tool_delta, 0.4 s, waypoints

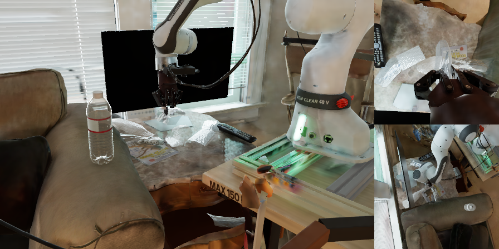R -72 396 1163, 5 97 -24, -81 -11 -58, 26. Camera 781, 0 36 93, 100 0 0

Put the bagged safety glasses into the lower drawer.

R560526512520509457474
